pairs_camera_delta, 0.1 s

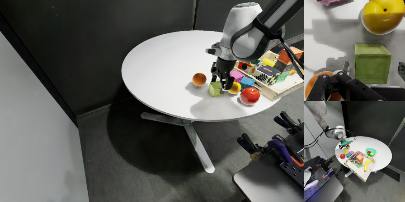R 318 -66 711, 6 70 71, 14 70 -70, 85. Camera 529, -8 -70 -71

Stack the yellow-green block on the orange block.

position x=+1 y=+3 z=+11 rotation rx=+0.7 ry=+1.0 rz=-0.6
